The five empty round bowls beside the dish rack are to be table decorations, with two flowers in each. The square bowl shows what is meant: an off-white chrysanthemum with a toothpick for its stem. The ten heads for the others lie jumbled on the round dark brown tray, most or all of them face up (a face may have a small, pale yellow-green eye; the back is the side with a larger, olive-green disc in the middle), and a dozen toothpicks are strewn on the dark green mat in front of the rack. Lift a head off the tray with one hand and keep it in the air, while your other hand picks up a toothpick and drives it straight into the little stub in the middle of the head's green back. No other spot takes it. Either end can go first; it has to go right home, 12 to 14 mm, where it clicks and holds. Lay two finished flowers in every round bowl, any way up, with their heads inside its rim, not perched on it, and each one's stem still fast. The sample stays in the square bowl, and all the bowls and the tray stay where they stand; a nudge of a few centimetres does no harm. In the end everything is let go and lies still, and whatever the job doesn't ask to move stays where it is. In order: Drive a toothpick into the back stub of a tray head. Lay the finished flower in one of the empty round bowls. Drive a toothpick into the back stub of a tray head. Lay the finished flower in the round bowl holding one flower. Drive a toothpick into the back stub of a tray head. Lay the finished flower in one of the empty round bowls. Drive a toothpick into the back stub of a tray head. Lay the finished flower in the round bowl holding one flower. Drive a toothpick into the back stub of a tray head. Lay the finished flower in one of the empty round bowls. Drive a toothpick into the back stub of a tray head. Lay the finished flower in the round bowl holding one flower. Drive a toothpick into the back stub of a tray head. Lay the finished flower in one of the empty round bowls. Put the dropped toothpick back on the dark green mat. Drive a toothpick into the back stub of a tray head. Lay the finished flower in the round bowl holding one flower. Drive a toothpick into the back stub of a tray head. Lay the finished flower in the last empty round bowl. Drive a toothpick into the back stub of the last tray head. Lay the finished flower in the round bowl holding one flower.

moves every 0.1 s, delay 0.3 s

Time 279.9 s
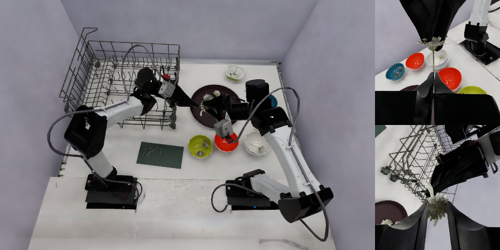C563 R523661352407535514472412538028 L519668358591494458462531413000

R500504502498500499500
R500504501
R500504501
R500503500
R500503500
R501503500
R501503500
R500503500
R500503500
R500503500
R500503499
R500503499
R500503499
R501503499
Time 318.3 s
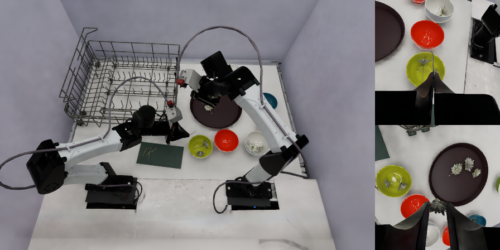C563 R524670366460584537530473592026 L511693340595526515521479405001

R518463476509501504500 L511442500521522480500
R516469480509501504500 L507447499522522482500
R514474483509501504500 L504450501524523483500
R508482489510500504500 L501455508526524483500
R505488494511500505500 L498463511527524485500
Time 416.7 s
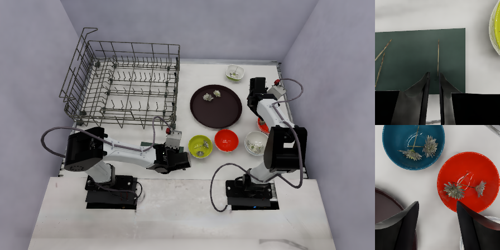C563 R598717383556573540560498420056 L492735332509575566599502484013

R471498532505465501500
R471497532506465501500
R471498531506465501500
R472500530505465500500
R472501529505465500500
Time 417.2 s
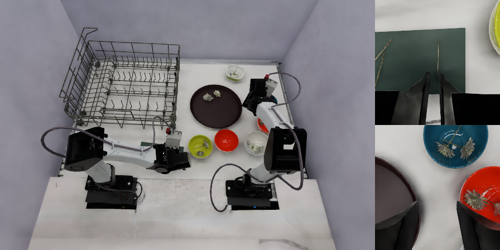C563 R591718390537573557584500446056 L492735332509575565599502484013

R472503529505465500500
R473504529504466501500
R474503530505466501500
R474499532506466501500
R473494536508465501500
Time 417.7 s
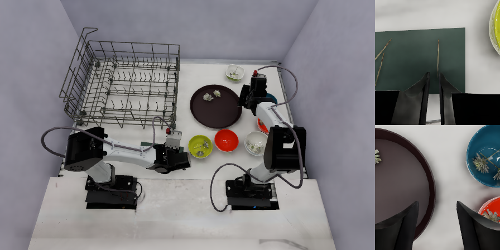C563 R583718396513573568598502479056 L492735332509575565599502484013

R472490537509465501500
R472491536509465501500
R473493533509465502500
R473495531508465502500
R473497527506465502500
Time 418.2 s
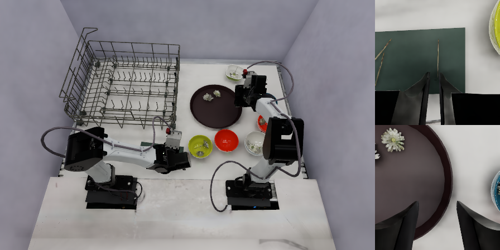C563 R576721402488574567599503514056 L492735332509575565599502484013

R472498526506465502500
R471499523505464502500
R471500521505464503500
R471501520504464503500
R471502518504465504500
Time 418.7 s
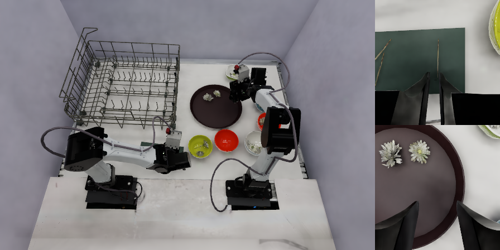C563 R569721411465571561588503547056 L492735332509575565599502484013

R471503517503465504500
R470504514503464504500
R469504513502464504500
R468505510502464505500
R466505508501464505500
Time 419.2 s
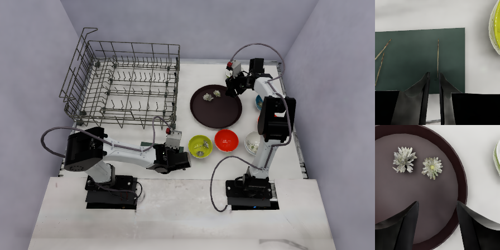C563 R563721419446570547567501575056 L492735332509575565599502484013

R466508504500466505500
R468510501499468506500
R474509494498476506500
R478512491497482507500
R482513489497487507500
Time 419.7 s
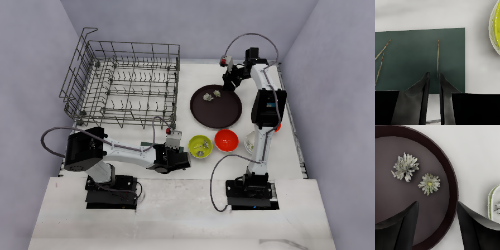C563 R556721427434570527537498593056 L492735332509575565599502484013

R482511495499489507500
R483512499500492507500
R484512500500493507500
R484512500500495507500
R484514500500495507500
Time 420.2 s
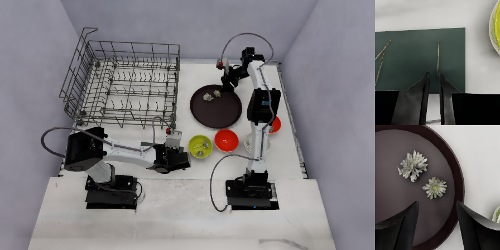C563 R554725426431571515522501598056 L492735332509575565599502484013

R484513500500496507500
R484513500500496507500
R484512500500496507500
R485508501501496507500
R485507501501496507500
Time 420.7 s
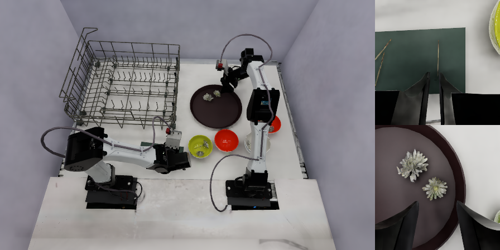C563 R554727425431571514520501598056 L492735332509575565599502484013

R485507501500496507500
R486506501500496507500
R490506500500497506500
R494502502501498504500
R499496503
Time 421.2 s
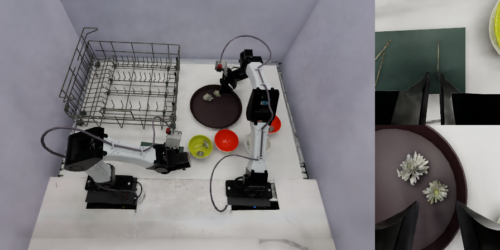C563 R553728426430570513519500598056 L492735332509575565599502484013

R500495502
R502496501
R502497501
R502497501
R502497501
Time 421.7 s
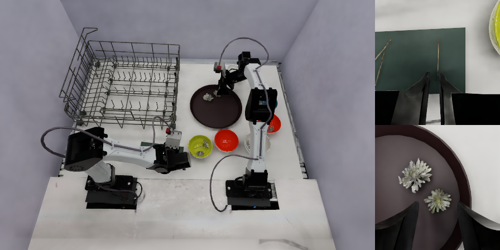C563 R549730425426566511516502599056 L492735332509575565599502484013

R502497501
R502497501
R501497501
R501497501
R501498501
R501498500
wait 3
R500507499499501498494 L502503503
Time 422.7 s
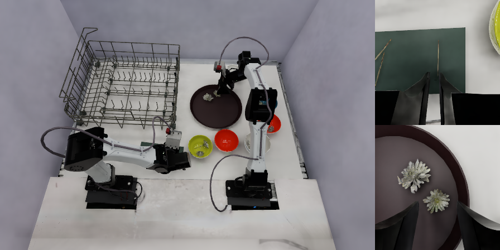C563 R549730426426566511516501599056 L492735332509575565599502484013

R499513499499500496494 L503506506500502500500
R500519499498500493492 L504509508
R500524499498501490500 L504510508
R499525498497501490500 L505509507
R499526498496501490500 L505510504
R501526497496501490500 L503512503499502502500
R502527497495501490500 L501513503499502502500
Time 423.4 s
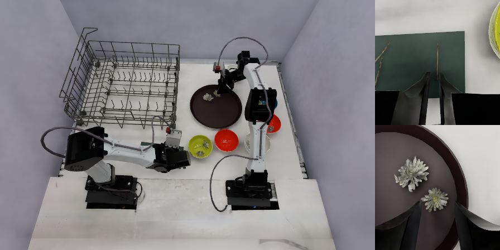C563 R549731426429569512516499599048 L493735333511575566599501484013

R503526497495501491500 L500512503499502502500
R502527497495501493500 L500512502
R502526497496502494500 L501512501
R501521497496502495500 L501511501
R501519497496502496500 L500510501
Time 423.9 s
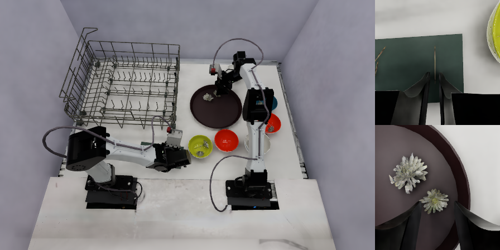C563 R549734426435575511515498599048 L494737334512575566598500482013

R500518496496501497500 L500509501
R500518496496501498500 L499508501
R500518496496501498500 L499508501499500503500
R500518496496501498500 L499508501499500503500
R500517496497501498500 L499507500
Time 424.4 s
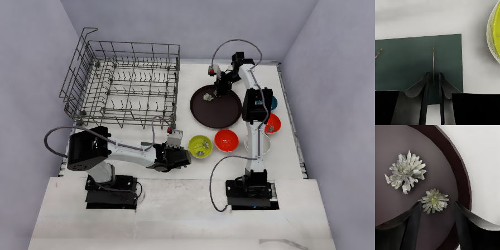C563 R549736427437577511516498599048 L494738334513574566598499482013

R500514496497500499500 L501503500
R500508497 L501502500
R500502500 L501502500
hold
L501502500
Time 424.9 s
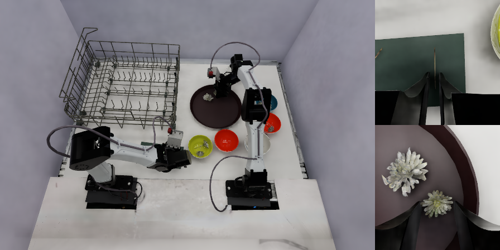C563 R549740425439578509516501599048 L494739334511575565598501481013

R500501500500500500494 L500502500500500501487
R500501500500500500494 L501502500500500501487
R500501500500500500488 L499502500499500501493
R501501499499500500488 L497502499
R501501498499500500488 L497502499
R501501498499500500488 L497502499
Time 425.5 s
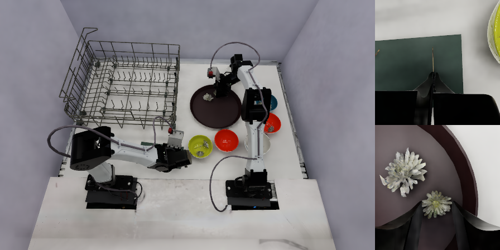C563 R549740426439578510516500599042 L494739335512575565598500481000

R500501498499500500488 L497502499
R500501498499500500488 L497502499
R501501498499500500488 L497502499
R501501498499500500494 L497502499
R500501498499500500494 L497502499
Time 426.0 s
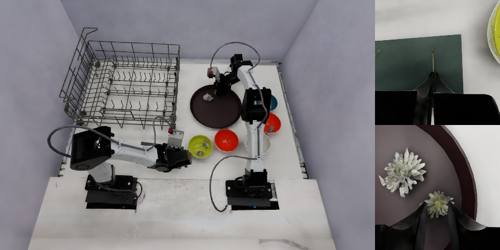C563 R549740426439578510516500599029 L494739335512575565598500481000

R500485498500500506494 L498489499499504501500
R499469497501500512504 L498477499499509500500
R495453495503500515500 L499468498499515497500
R490438493506499516500 L501460497499520493500
R486427493509499513500 L502462496499522490500
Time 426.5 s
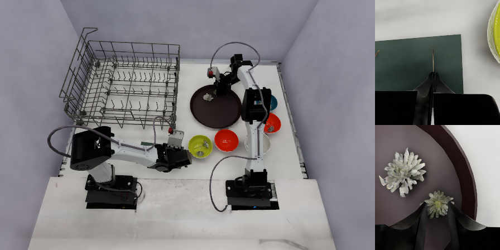C563 R549740426438578510516501599029 L494739335513575565598501480000

R486430496510499510500 L503475496499517493500
R483425496512499508500 L505481496499518492500
R485435495511499506500 L507484495499516493500
R481437489509499505500 L506479495500518490500
R478434486510498504500 L509472496501519487500
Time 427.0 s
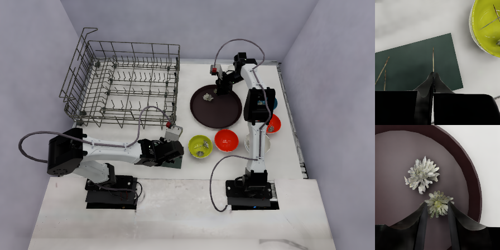C563 R548730422431572509517504599029 L494729335529575559592494462000

R478435486510499503500 L510472496502518487500
R479432484510499503500 L510472496504519487500
R482431482511500502500 L510472495507520487500
R486438483510500502500 L509473495507518487500
R487440479509501501500 L508470495510518486500
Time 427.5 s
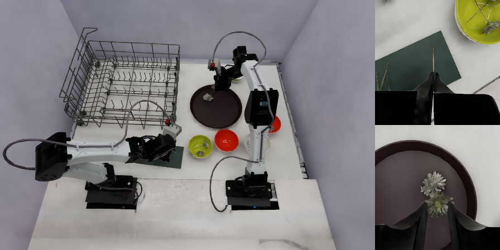C563 R543718419430571511516500599029 L493725334543574552585487448000

R487440477510501501500 L509468496511518486500
R488445477509501500500 L508470496511517487500
R488443475510501501500 L509468497512517486500
R489442475511501501500 L509467497512518486500
R491448475510501501500 L508469497512517486500
